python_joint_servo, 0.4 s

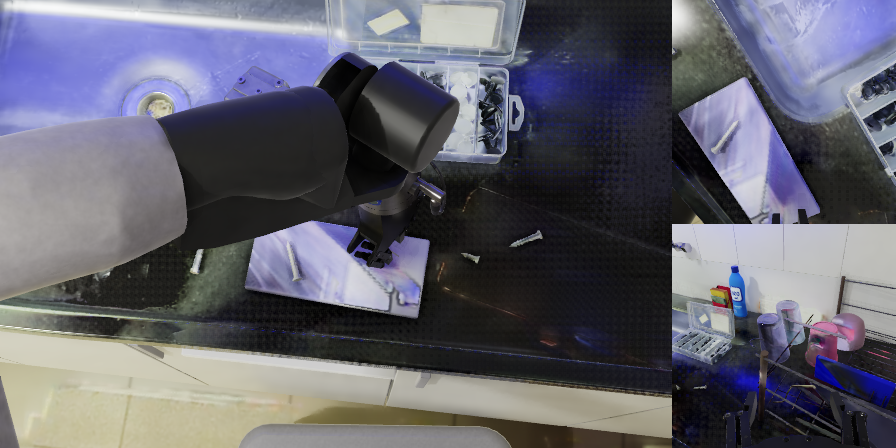R joints -50 29 92 -123 53 44 65, 258 -439 240, 90 33 -27, 34 -94 -1, 70. L joints -119 9 123 -89 129 -24 64, 363 -9 52, -11 -6 -99, 82 -57 -5, 17. Camera 157 9 861, 27 4 -96, 2 -100 -4
right.servo_j([-0.873, 0.515, 1.602, -2.154, 0.917, 0.761, 1.126])
right.gripper.move(0.070)
left.servo_j([-2.084, 0.154, 2.142, -1.545, 2.258, -0.415, 1.117])
left.gripper.move(0.017)

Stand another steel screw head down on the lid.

left.servo_j([-2.152, 0.258, 2.256, -1.585, 2.270, -0.135, 1.148])
